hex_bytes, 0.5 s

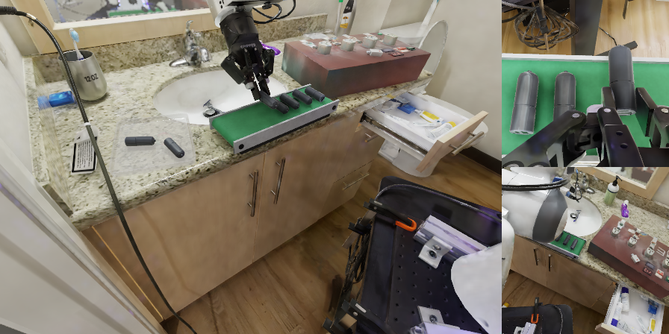R 34 262 505, 38 72 -57, -81 -3 -58, 22. Camera 354, 3 70 71, 100 -4 0

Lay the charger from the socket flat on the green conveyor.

7767FF890800802800FEB
